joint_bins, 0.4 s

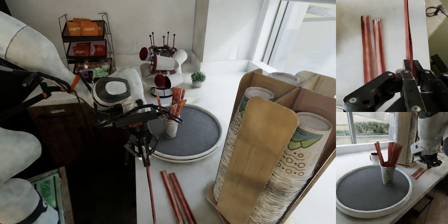R joints -65 -29 68 -145 -16 126 -57, 405 -110 120, -12 -62 -77, -92 36 -15, 7. Camera 251 -504 633, 43 70 -57, 85 -53 0

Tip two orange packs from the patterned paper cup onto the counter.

76 143 183 132 101 130 141 0
